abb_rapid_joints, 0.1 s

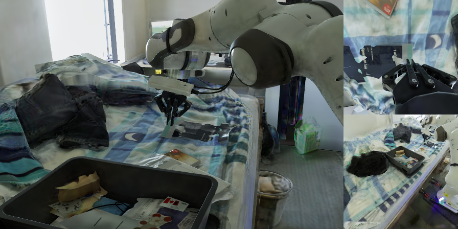R joints -23 41 -23 -75 25 120 34, 607 -475 88, 15 0 -99, 99 7 15, 9. Camera 206 490 521, 35 -86 -36, -92 -38 0
MoveAbsJ [-23.2,41.2,-23.1,-74.8,25.4,120.4,33.5], vmax, fine, tool0;
g_MoveTo 8.6;

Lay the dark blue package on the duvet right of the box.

MoveAbsJ [-23.4,41.9,-22.6,-74.3,26.9,121.4,35.2], vmax, fine, tool0;
g_MoveTo 0.1;
